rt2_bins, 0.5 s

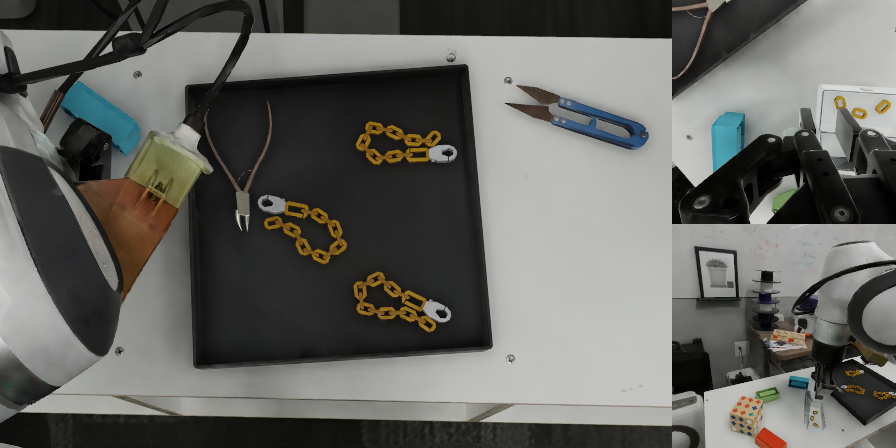R 623 210 62, 8 -5 -100, -86 51 -10, 24. Camera 448 5 858, 22 2 -98, 1 -100 -2

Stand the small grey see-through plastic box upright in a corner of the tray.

0 127 128 113 128 128 128 185
